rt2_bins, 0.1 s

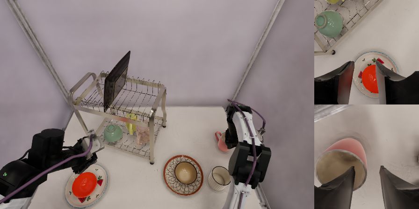R 381 -444 115, -16 -39 -91, -94 35 2, 37. L 224 194 299, 56 -51 -66, -80 -53 -27, 32. Camera -51 -56 877, 69 1 -72, 1 -100 0

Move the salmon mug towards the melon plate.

0 128 128 125 128 128 128 144 128 128 128 128 128 128 158
